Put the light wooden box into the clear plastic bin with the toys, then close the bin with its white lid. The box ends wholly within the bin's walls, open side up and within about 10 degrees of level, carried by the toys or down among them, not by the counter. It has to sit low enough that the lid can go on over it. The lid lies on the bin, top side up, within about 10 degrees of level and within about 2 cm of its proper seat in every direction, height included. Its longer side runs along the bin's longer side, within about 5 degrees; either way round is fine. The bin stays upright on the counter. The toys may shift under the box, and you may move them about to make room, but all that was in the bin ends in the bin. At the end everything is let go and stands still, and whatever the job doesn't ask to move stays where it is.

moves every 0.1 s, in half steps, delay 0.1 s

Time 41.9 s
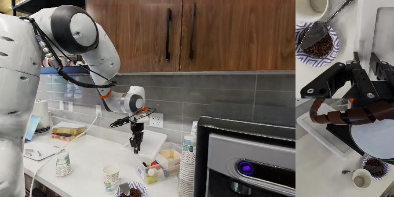C507 R489597438500600497537503593022e444473347

R496508516511574496490
R500510527509572496490
R505516538507570496490
R509520547507568496490
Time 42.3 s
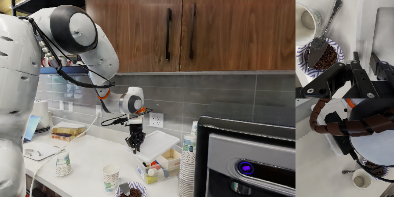C507 R487598439501600498567501574022e443473348

R517526549505558497490
R522532546503548497490
R525540535499532498490
R527546525496520499490
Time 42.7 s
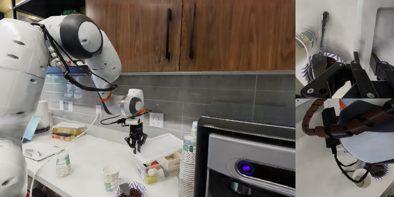C507 R487601444501600498585500553022e446475352

R521540517496510501490
R516530512498506500490
R512516509
R509504506
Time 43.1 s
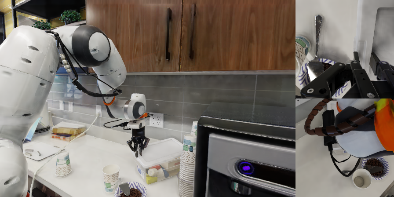C507 R489607446500600496587502549022e449479356

R507498506
R505496503
R505498503
R506498501
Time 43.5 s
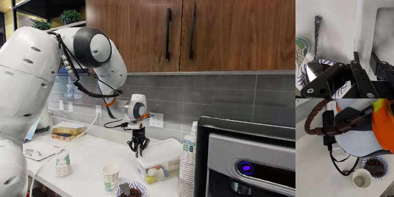C507 R490608446500600496587502548022e450480357

R504498501
hold
hold
hold
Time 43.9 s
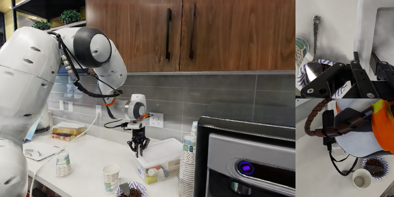C507 R490608446501600496588501547022e450480357

hold
R501502502
R501506502
R501510502
R501514502
R501514502500500500528
R501514502502500500528
